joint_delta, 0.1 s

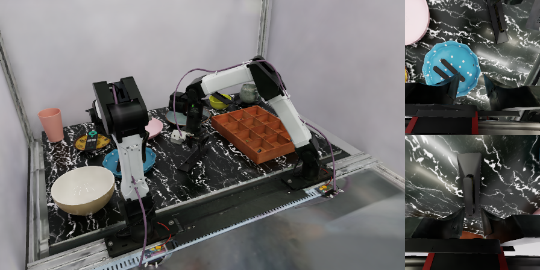R joints 46 125 101 -62 -11 -82, 302 2 45, -9 17 -98, 79 61 4, 40. L joints 2 87 53 -38 42 63, 297 226 82, 25 -66 -71, -93 -37 2, 61. Camera -633 421 705, 78 -37 -51, -44 -90 0

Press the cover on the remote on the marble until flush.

R505507486503489505501 L500500500500500500501
